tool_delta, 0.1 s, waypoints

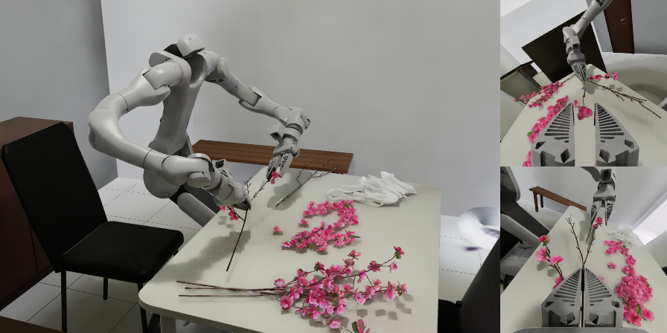R -10 724 1577, 42 65 64, 91 -35 -24, 4. L 94 680 1767, -33 43 -84, -74 44 51, 50. Camera 823, 0 34 94, 100 0 0

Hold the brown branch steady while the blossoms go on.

R500501500499499500496 L499501500500499500516
